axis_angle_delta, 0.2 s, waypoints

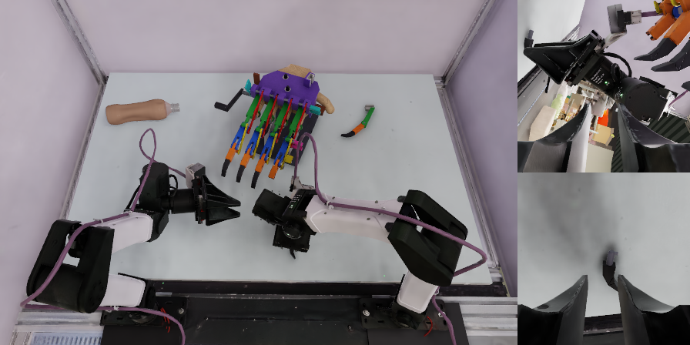R 163 -42 27, 28 -3 -96, -19 -98 -2, 30. L 208 95 151, 19 -97 -18, 39 -9 91, 26. Camera -174 18 958, 51 2 -86, 2 -100 -1

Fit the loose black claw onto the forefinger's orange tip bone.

right position: -0.3 -0.6 -1.0; rotation: -0.43 0.78 0.46 1.2; gripper: 2.9
left position: 0.0 0.0 0.0; gripper: 2.7
